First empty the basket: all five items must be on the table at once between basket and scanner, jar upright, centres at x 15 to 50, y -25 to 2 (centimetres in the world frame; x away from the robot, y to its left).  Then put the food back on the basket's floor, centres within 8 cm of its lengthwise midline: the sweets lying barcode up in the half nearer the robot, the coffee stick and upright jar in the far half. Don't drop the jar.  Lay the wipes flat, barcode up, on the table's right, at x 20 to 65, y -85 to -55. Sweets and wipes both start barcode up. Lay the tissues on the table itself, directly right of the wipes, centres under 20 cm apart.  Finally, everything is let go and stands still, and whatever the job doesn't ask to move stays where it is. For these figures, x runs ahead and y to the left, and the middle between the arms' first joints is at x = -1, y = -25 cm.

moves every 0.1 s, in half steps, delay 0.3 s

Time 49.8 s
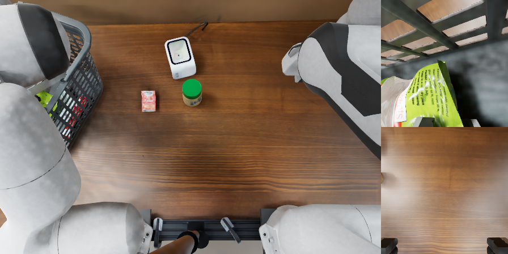C570 R577640335498600500600502500078e577554220 L375707353477591465551542575020e436574308

L520360485498494506490
L522352479498494506490
L527346473497492508490
L531330470496492509490
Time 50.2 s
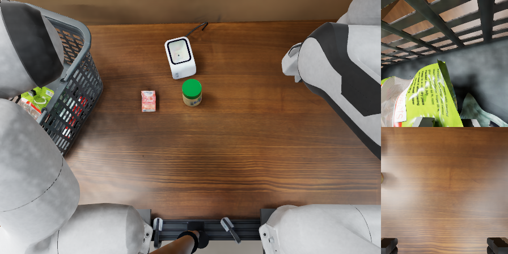C570 R577640335498600500600502500078e577554220 L378694353479592466550540577020e439566300

L525364476497494508490
L530358472499492509490
L534354466499490509490
L546340459497488510490
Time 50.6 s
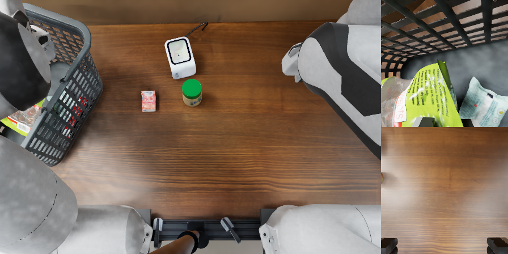C570 R577640335498600500600502500078e577554220 L382676352480592465547540579020e441557288

L556328456497488510490
L541366463499490512490
L551370460499490512490
L561374453499486512490
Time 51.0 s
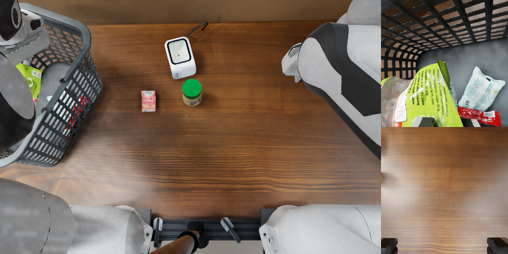C570 R577640335498600500600502500078e577554220 L388659350481592465543540581020e443551275

L585376443498486513490
L603376438501486513490
L602400436501488513490
L595426435502488511490
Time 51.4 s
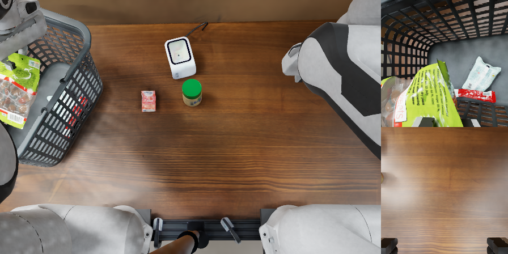C570 R577640335498600500600502500078e577554220 L396642347482592464539540583020e444548261

L588448435500488510490
L563464446500488507490
L562480451500488507490
L566492452500488507490
